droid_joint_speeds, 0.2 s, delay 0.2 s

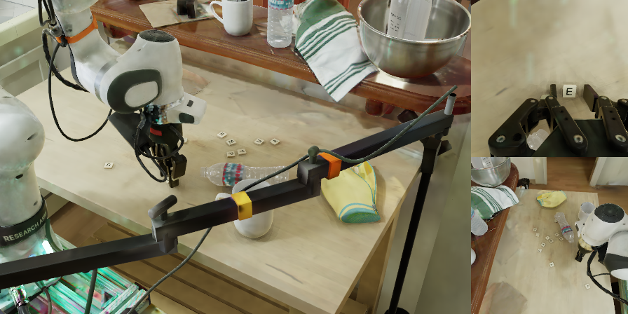R joints -6 -3 -8 -167 -2 165 7, 328 -81 11, 0 0 -100, 35 93 0, 44. Camera -375 -796 811, 64 48 -60, 60 -80 0

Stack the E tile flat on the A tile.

[0.00, -0.01, 0.00, 0.00, 0.00, -0.01, 0.01, 0.50]
